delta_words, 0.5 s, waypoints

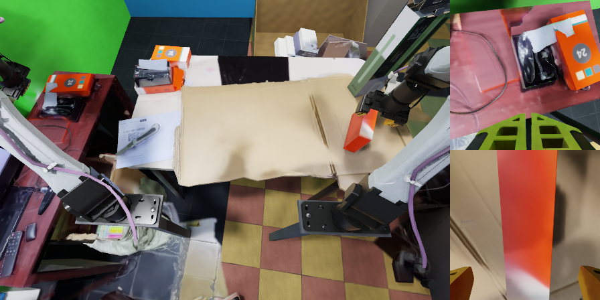R 478 598 396, 6 99 15, 90 1 -43, 75. L -667 525 472, -42 85 31, 30 -20 93, 0. Camera 744, -2 91 42, 100 2 0

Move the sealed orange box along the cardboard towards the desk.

R right 8 down 49 away 12 tipaway 1 tipright 1 close 6 L right 66 up 7 away 34 tipnear 5 cw 10 tipleft 4
